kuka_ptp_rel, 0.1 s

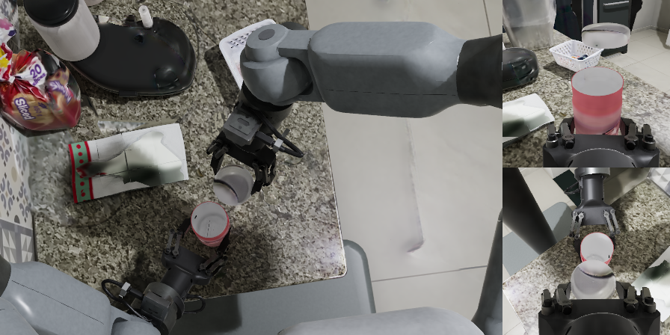R joints 42 69 -97 94 40 0 -57, 345 30 187, -32 23 -92, 59 81 0, 67. L joints 171 52 -53 -118 -55 -36 -67, 295 80 76, 72 -48 -51, -56 -83 0, 65. Camera 127 31 1350, 20 -3 -98, -13 -99 0

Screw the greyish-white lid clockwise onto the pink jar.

R: PTP_REL {A1 0.02, A2 0.11, A3 0.08, A4 -0.05, A5 -0.06, A6 -0.33, A7 0.23}
R: GRIP(25.8)
L: GRIP(24.3)
